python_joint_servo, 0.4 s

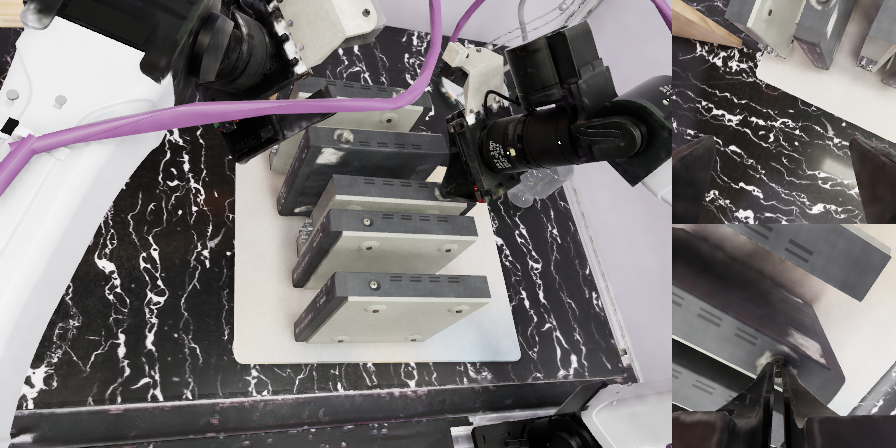R joints 28 88 84 -58 0 0, 302 -144 206, 42 22 -88, 47 -88 1, 5. L joints -24 88 95 -53 25 41, 342 104 298, 42 -63 -65, -90 -36 -24, 86. Camera 5 202 697, 42 -33 -85, -14 -94 29
right.servo_j([0.481, 1.539, 1.458, -1.012, 0.005, -0.003])
right.gripper.move(0.005)
left.servo_j([-0.412, 1.539, 1.659, -0.917, 0.434, 0.707])
left.gripper.move(0.086)

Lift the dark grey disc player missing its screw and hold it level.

right.servo_j([0.374, 1.413, 1.534, -1.035, -0.023, 0.017])
right.gripper.move(0.000)
left.servo_j([-0.593, 1.784, 1.940, -1.053, 0.519, 0.664])
left.gripper.move(0.055)
